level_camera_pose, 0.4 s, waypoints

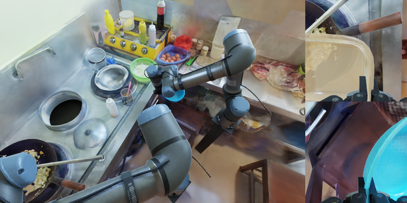R 94 976 712, 31 95 9, 92 -32 22, 4. L -450 611 21, -14 99 8, 85 16 -51, 5. Camera 1048, 1 84 55, 100 -1 0
R523744428531595509592468522004 L388653255486599508585516449005

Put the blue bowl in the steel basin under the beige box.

R503717428524594525571466561000 L388653255486599508585516449000
